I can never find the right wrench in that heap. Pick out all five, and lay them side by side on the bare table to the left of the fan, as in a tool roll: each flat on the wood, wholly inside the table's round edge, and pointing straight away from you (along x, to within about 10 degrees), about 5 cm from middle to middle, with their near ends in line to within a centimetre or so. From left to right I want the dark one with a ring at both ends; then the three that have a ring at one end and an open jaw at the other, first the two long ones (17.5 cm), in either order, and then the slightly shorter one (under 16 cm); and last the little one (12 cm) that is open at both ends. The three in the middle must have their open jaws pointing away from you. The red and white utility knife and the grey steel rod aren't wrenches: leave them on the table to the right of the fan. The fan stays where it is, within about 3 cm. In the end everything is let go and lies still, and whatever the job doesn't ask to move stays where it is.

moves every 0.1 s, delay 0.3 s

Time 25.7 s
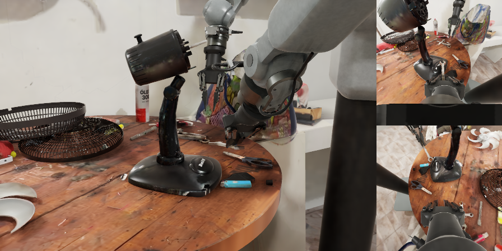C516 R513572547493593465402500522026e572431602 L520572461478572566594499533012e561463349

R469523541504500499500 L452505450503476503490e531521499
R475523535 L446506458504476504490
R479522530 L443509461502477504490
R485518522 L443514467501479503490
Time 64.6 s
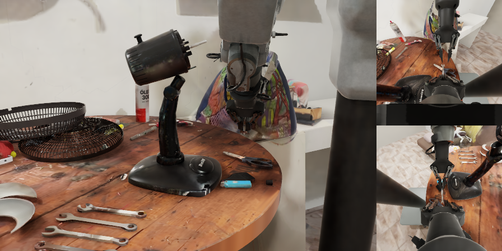C516 R541568512492589456403502522026e584451615 L536575497510578561599500484008e520464381

R487489532510500500500 L477494447505473500492
R491494524508500500500e494471488 L471495449505472501492
R493496518506500499500e490469485 L470497451506471501492
R496498512504499500500 L463499457506471503492
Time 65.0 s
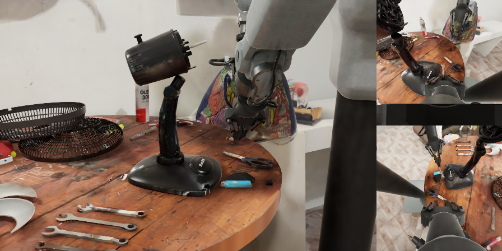C516 R538560527493595468403501523026e590439614 L526573476488574566598500518008e542464359

R497499504 L461503460505471502492
Re491481488 L455507469504471503492
Re489476484 L450510477503471504492
R500500505 L449516490503474503492
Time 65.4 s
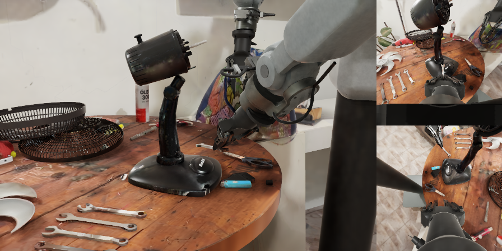C516 R536559533494597475403500523026e588431610 L511572457458568560582500558008e563466348

R500500502 L446521497502475504492
Re491482486 L449527501501479504492
Re488477482 L456533502501482503492
R500501505 L465535500501486503492e454521546
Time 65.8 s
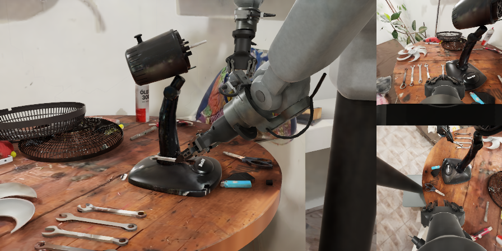C516 R536559534494597475403500523026e586426607 L489577448432562539549499587008e549468355

L473536502500491502492e463519543
Re492485486 L483533499499495501492
Re491482484 L488528499499497501492
R499500503 L494521499
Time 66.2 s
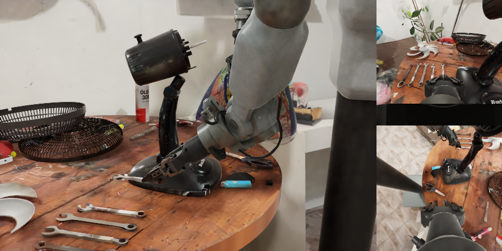C516 R536559533494597475403500523026e584422604 L472590450422558522526498596008e528477372

L496515501e490505516
L498508501e492500512
Re495492492 L499502502
Re496493493
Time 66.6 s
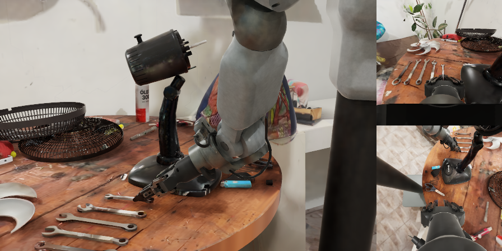C516 R536559534494597475403500523026e582418601 L468600449420557518522500598008e522483380

hold
hold
hold
L500501501500500500518
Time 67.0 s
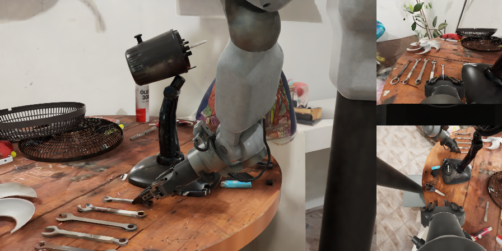C516 R536559534494597475403500523026e581417599 L468601449420557518522500597008e521483383

L500501500500500500518
L501501500500500500515
L503501501500500499505
L503501501
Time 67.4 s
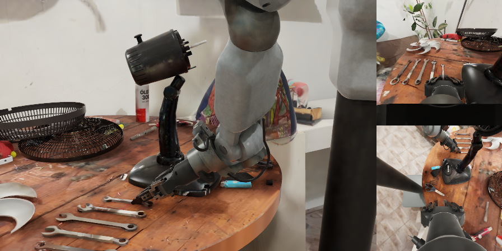C516 R536559534494597475403500523026e581417599 L467601449420557518522500597015e520483383

L503502501
L503502501
L505487499
L508472497500500498500
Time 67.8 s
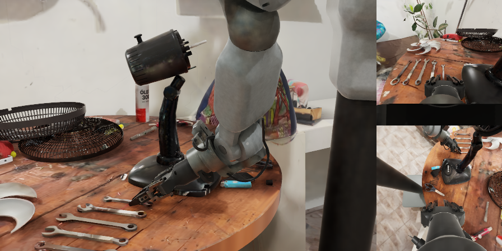C516 R536559534494597475403500523026e581416599 L467601449420557518522500598024e521482382

L519457489500500495500
L531450484499500491500
L540456479499500489500
L542462480499501489500
L539472479499500489500
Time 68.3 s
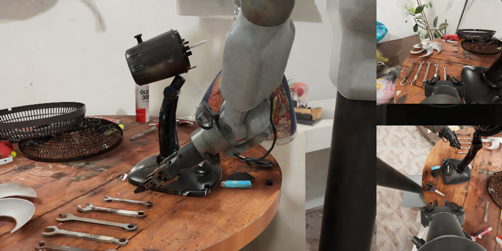C516 R536559534494597475403500523026e581416599 L473589444424562517522501598024e526473373

L534476483500500491500
L526482487500500493500
L521486490500499495500
L510491496
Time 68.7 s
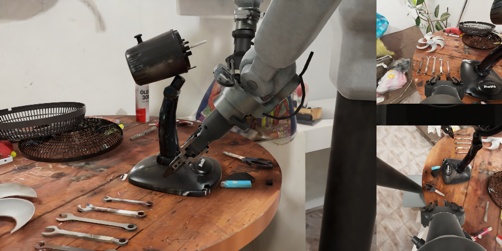C516 R536559534494597475403500523026e581416599 L489576434435575514523501597024e546462356

L502495501
L499497502
L500498502
L500498501
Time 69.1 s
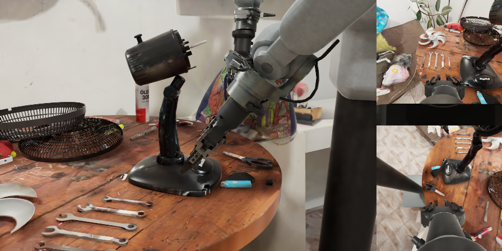C516 R536559534494597475403500523026e581416599 L496573430440579513522500598024e562463348

L499498501
hold
hold
hold
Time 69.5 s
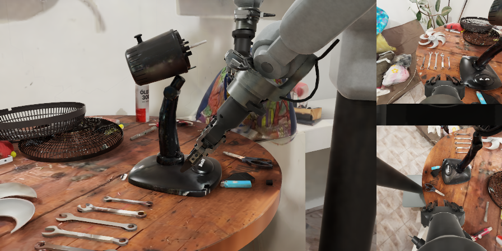C516 R536559534494597475403500523026e581416599 L496572430440579514522500598024e562463348

hold
hold
hold
hold
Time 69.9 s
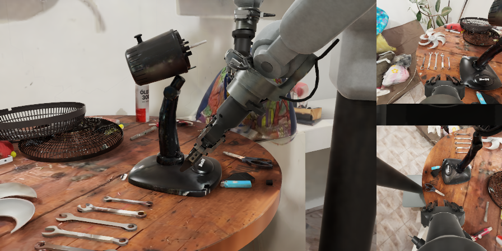C516 R536559534494597475403500523026e581416599 L496572430440579514522500598024e562463348

hold
hold
hold
hold
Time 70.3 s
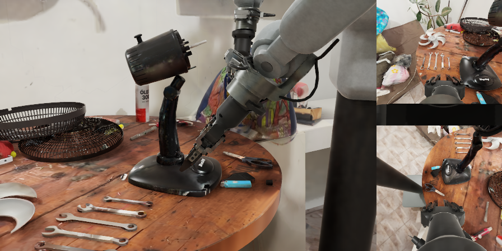C516 R536559534494597475403500523026e581416599 L496572430440579514522500598024e562463348

done
